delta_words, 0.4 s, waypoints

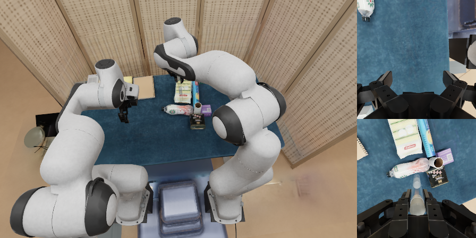R 2 784 715, 8 100 -3, 95 -9 -31, 19. L -254 817 519, 3 100 -1, 1 -1 -100, 85. Camera 1126, 0 86 51, 100 0 0

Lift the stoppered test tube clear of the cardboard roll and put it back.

R right 85 down 18 away 4 tipaway 0 close 19
